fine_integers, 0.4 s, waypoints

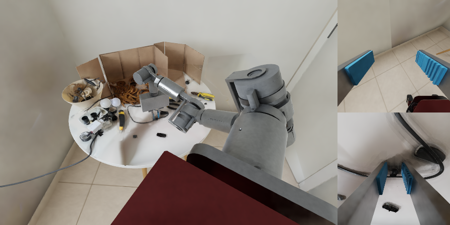R 408 -549 14, 0 0 -100, -60 -80 0, 25. L 462 366 -36, 75 -1 -66, 0 -100 2, 74. Base. Head -58 46. Camera 21 -65 682, 37 -59 -72, -85 -53 0
40779,-54904,1421,29759,-10012,-14,2508,46165,36568,-3576,28479,90,12807,7400,0,0,0,-10126,7992

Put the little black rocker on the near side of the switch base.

40776,-54905,1420,29758,-10015,-15,1629,46173,36574,-3568,28490,90,12795,7400,-2,0,-2,-10119,7993
